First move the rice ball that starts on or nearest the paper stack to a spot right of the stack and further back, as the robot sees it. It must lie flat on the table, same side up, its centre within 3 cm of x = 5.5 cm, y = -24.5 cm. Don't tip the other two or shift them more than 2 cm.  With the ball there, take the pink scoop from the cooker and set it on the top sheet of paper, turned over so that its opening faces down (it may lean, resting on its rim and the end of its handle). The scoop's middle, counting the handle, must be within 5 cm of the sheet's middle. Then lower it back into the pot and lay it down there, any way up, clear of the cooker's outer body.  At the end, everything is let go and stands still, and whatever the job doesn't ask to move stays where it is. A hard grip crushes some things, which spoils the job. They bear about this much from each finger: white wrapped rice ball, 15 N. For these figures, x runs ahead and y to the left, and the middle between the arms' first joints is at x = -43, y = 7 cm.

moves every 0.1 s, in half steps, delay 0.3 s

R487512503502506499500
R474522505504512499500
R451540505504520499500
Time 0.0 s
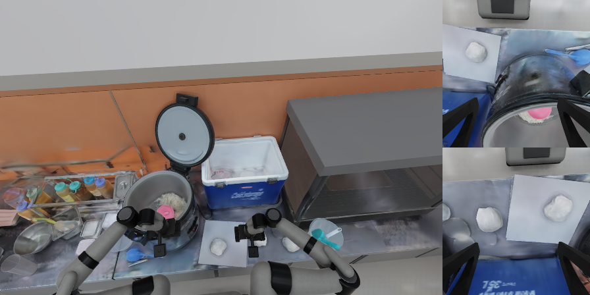C547 R531766337497600499400497495089e598701284 L441735330505600501401505489089e386687264

R438550508507526498500e480562521
R419562509509530498500e466580526
R412560517513534497500
R407560522513536499500
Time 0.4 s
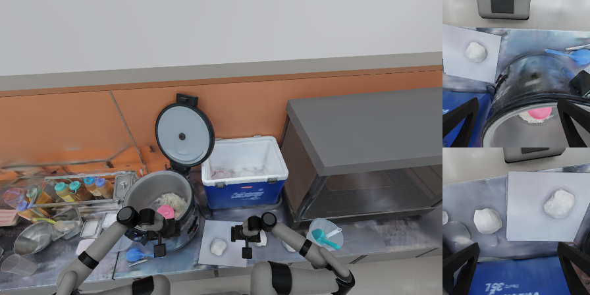C547 R527770338499600501400499504089e597707285 L441735330505600501401505489089e386687264

R403570507508536500500e432602523
R409576512509536498500e424582527
R418570525511534497500
R438568537509524498500
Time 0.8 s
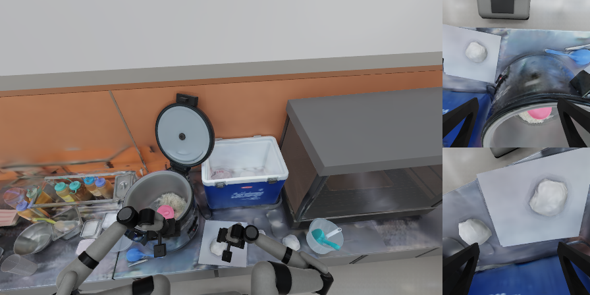C547 R512784340503600508404501527089e588727289 L441735330505600501401505489089e386687264

R453576529504516501500e444534524
R477564525502508501500e468504526
R490540528
R493508527
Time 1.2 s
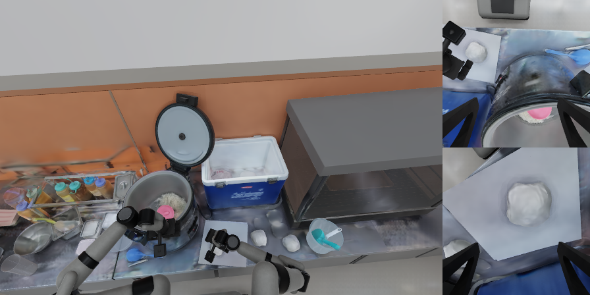C547 R497799344507599513412500547089e574743292 L441735330505600501401505489089e386687264

R492500512
R498496508
R498498508
R500498508
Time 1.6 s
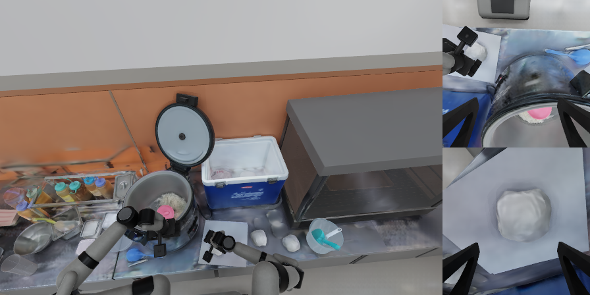C547 R494810346508599512414501551089e569744295 L441735330505600501401505489089e386687264

R500498508
R500496508
R499498504
hold
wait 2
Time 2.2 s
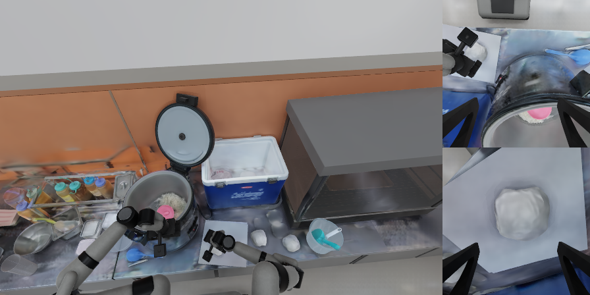C547 R494810347508599513414500551089e569744295 L441735330505600501401505489089e386687264

R494524500
R489548501
R490564499
R492568492e479512502
R494556492e484506504
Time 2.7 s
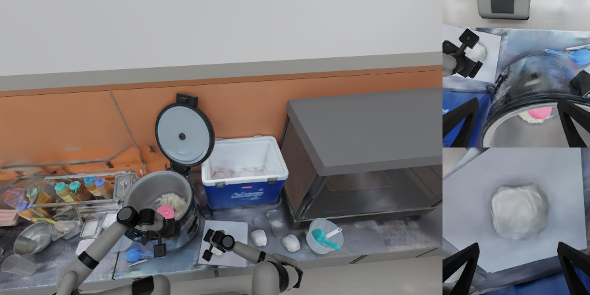C547 R493812348508599514414500551089e568745295 L441735330505600501401505489089e386687264

R497542495
R496516505
R498504501
hold
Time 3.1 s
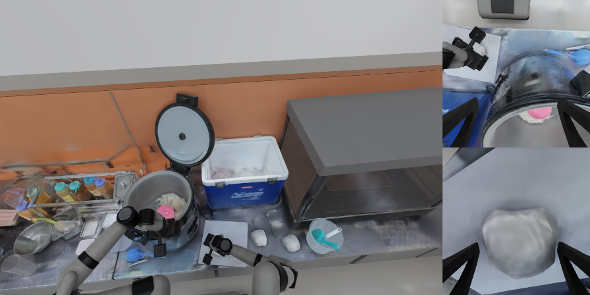C547 R492825347508599513413501550089e564747295 L441735330505600501401505489089e386687264

hold
R501500498500502500495
R501500498500502500495
R501500498500502500495
R500500500500502500495
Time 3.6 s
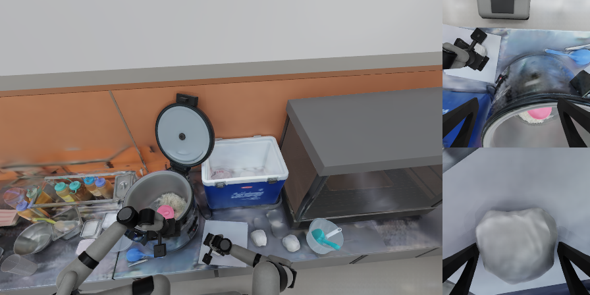C547 R492826347508599513413500550088e563748296 L441735330505600501401505489089e386687264

R500500500500502500495
R500500500500500500495
R500500500500500500495
R500500500500500500495
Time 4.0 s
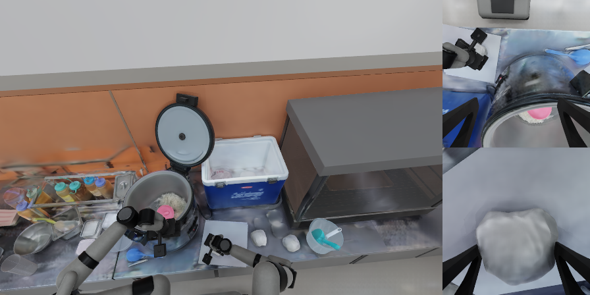C547 R492826347508599513414500550080e563748296 L441735330505600501401505489089e386687264

hold
hold
hold
hold
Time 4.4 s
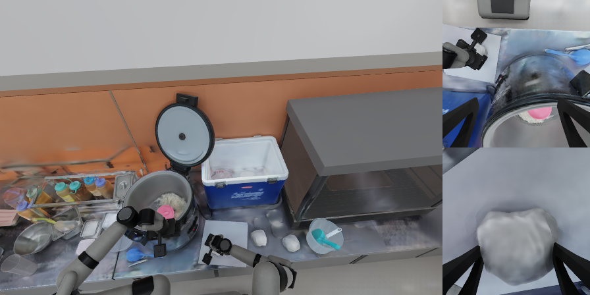C547 R492826347508599513414500551074e563748296 L441735330505600501401505489089e386687264

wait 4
R500478500
R500456500
R512432508
R529424516
R561442533
R583466546e550436514
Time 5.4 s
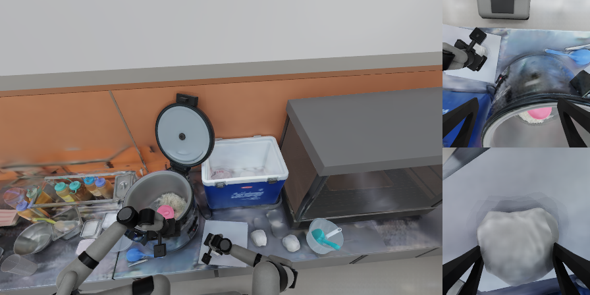C547 R491822347507599513414500550074e564747295 L441735330505600501401505489089e386687264

R610494553e553434510
R624504563
R631510565
R630510563
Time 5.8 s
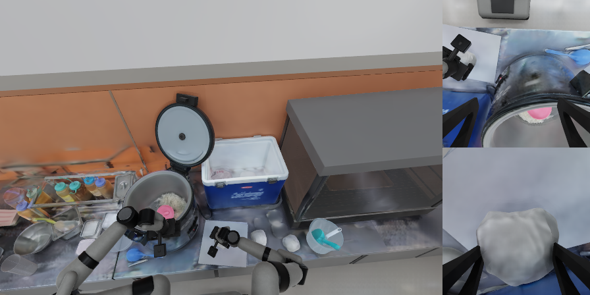C547 R502811353507599513414499551074e573738297 L441735330505600501401505489089e386687264

R624510561
R624508563
R624506563
R620506562
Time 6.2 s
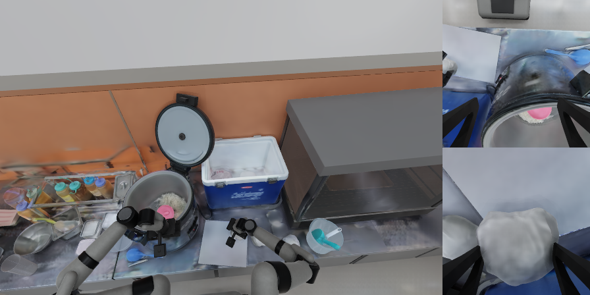C547 R527813366508599513414500550074e580729298 L441735330505600501401505489089e386687264

R603504555
R582502549
R550500537
R536498528
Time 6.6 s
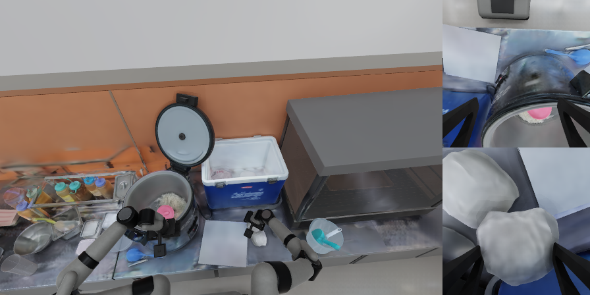C547 R552816377509599512414501551074e581725300 L441735330505600501401505489089e386687264

R515498514
R502494509
R496494505
R497494503
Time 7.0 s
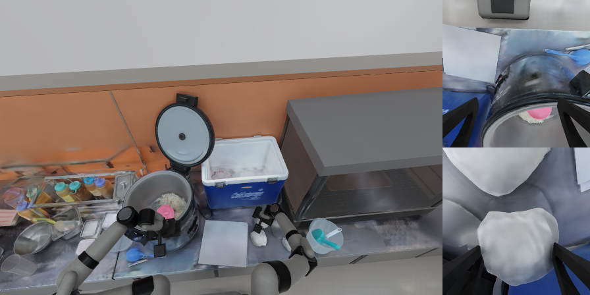C547 R563817384509599513414501551074e578725303 L441735330505600501401505489089e386687264

R498494506
R501496504
R499496504
hold
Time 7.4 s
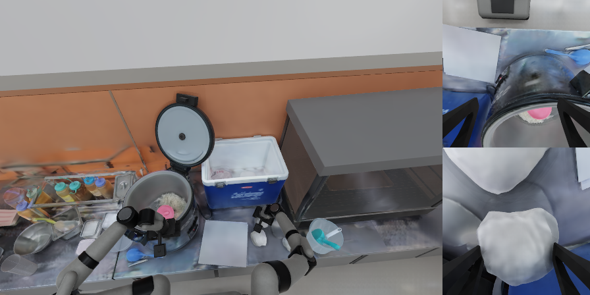C547 R563817384508599513414501551074e578725304 L441735330505600501401505489089e386687264

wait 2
R500516500
R500534500
R499548498
R493554494
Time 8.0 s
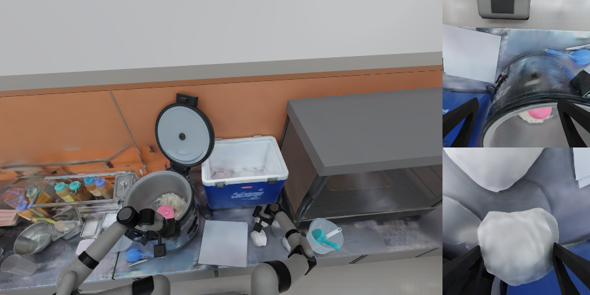C547 R563816385508599513414500551074e577726304 L441735330505600501401505489089e386687264

R492546492
R491534493
R495518496
R496506499
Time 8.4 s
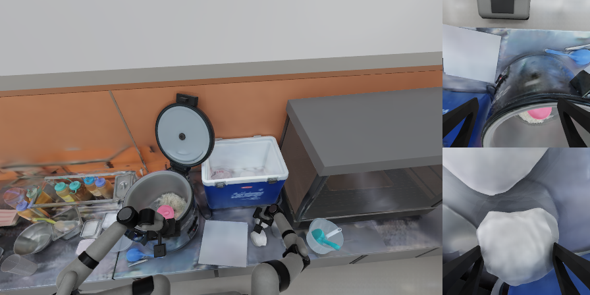C547 R564824385509599514414500551074e573729306 L441735330505600501401505489089e386687264

R498504499
R499504498
R499504498
hold
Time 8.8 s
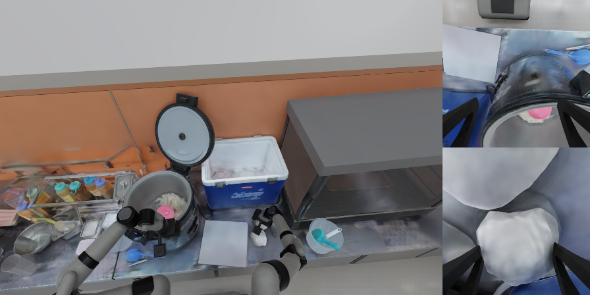C547 R563827385508599513414500551074e571731307 L441735330505600501401505489089e386687264

hold
hold
R501502498498500499516
R501502498500500500516
R500500500500500500510
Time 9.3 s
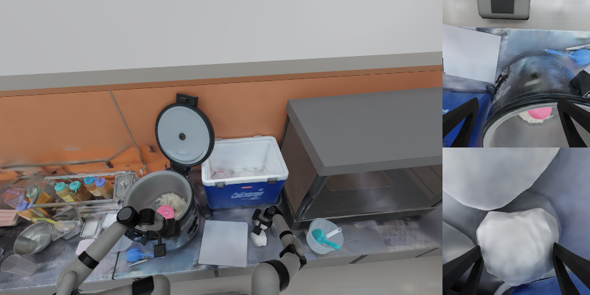C547 R563827385508599513414500551074e571731307 L441735330505600501401505489089e386687264

hold
hold
hold
hold
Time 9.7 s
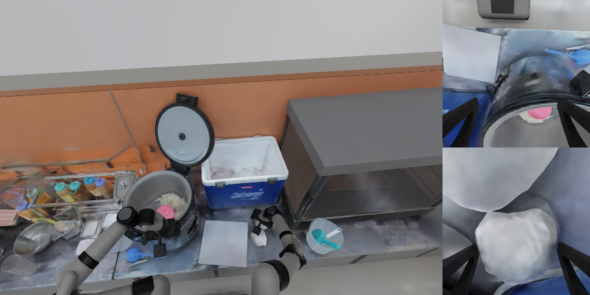C547 R563827385508599513414500551089e571731307 L441735330505600501401505489089e386687264

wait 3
R499482498
R497464495
R499448496
R506442493
R505422489
R502404486
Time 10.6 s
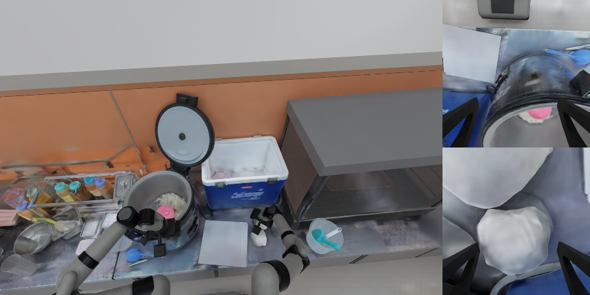C547 R562823384507599513414500550089e574729305 L441735330505600501401505489089e386687264

R506400479
R510408472
R513434468
R512456472
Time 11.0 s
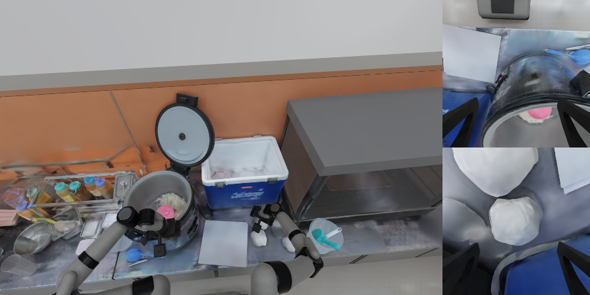C547 R560807381507599513413499550089e583720301 L441735330505600501401505489089e386687264

R509480484
R504494495
hold
hold
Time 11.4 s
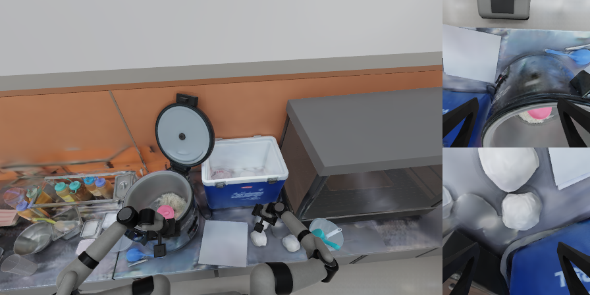C547 R561795376508599514414500550089e589710296 L441735330505600501401505489089e386687264

L499500502500498500500e500500500
L503498505499492498500e500496500
L505496512498484493500e500492500
L507492519496476491500e500490500
L507486527499468489500e501486498
L508486531497462487500e501484498
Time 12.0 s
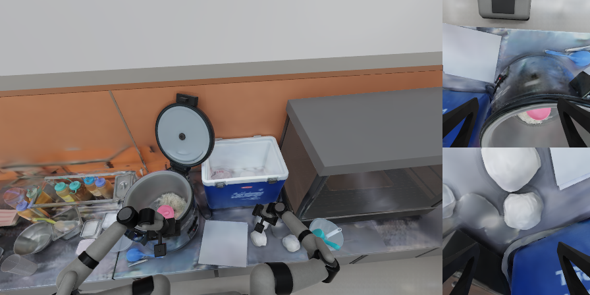C547 R561795376508599514414500550089e590710295 L441735331507600500401506485089e386687264

L507480541500458485500e501480496
L507480543500454484500e503478497
L500484544498448483500e502478494
L496476551504446486500e504476493
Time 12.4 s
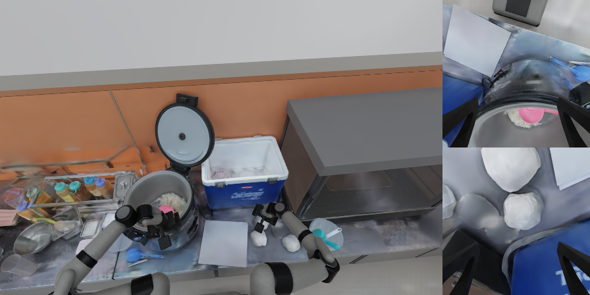C547 R561795376508599513414500550089e590710295 L442734335513599498407512465089e386685264

L496472551506446487500e506474493
L487484546503444488500e505478491
L484486543505444491500e505482491
L479484540506446493500e507480489
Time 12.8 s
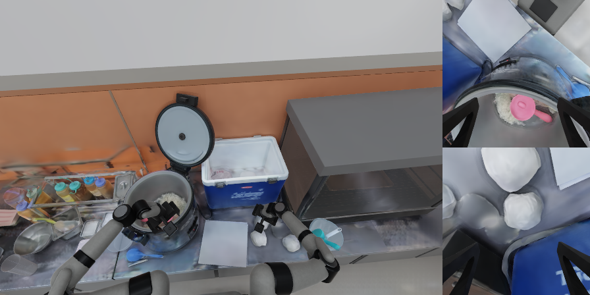C547 R561795376508599513414500551089e590710295 L442731345525597505432521430089e386680263

L473490532505448495500e507480489
L468496525504448499500e508482488
L467500516506450502500e509482488
L465504507505454504500e510482486
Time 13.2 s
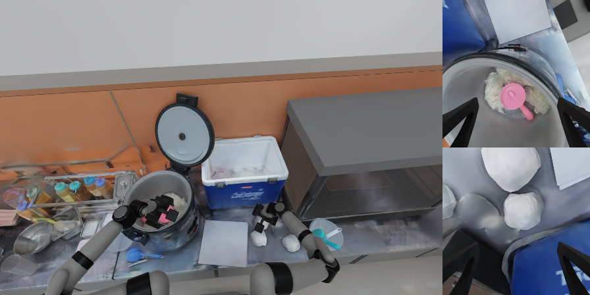C547 R561795376508599513414500551089e590710295 L437730353527595516466525409089e388675261

L463506498503458505500e510484486
L462502494502462507500e512486485
L466506489502468507500e512486485
L470504488502474509500e512488487
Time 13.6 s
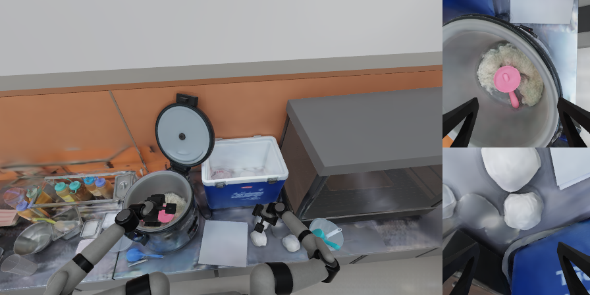C547 R561795376508599513414500551089e590710295 L430731356518595527499528404089e389672259

L475498491504478509500e511490489
L483498493502484507500e511494491
L492492500503492503500e508494494
L493480511507498504500e505494497
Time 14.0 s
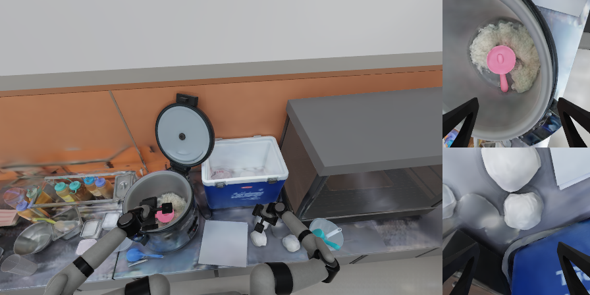C547 R561795376508599513414500551089e590710295 L422733352507595529519527406089e390670256

L497484510506500502500
L499498504
hold
hold
